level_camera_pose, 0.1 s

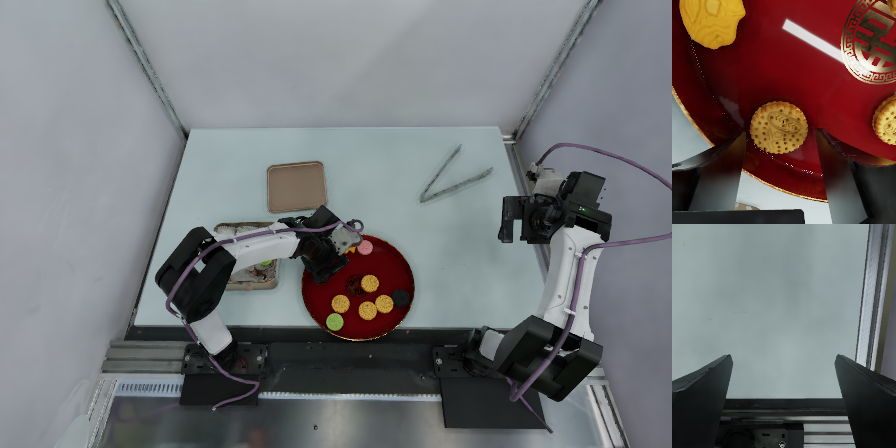R 413 758 415, 0 83 56, 100 0 -1, 85. L -61 930 404, 31 94 14, 48 -3 -88, 59. Camera 959, -2 86 51, 100 2 0
R603689354500583556600500499085 L485732351531594514548497412059

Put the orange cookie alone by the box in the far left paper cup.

L485734351530594517549500413059
